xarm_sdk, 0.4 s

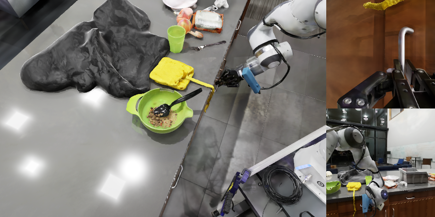R 521 66 -100, 31 69 -65, 54 44 72, 10. Camera 55 621 763, 46 -23 -86, -46 -89 -1
arm.set_servo_cartesian([521.4, 66.2, -100.0, 132.2, -13.6, 143.4])
arm.set_gripper_position(101)

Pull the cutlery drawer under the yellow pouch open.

arm.set_servo_cartesian([476.6, 31.6, -99.1, 132.3, -13.6, 143.4])
arm.set_gripper_position(0)
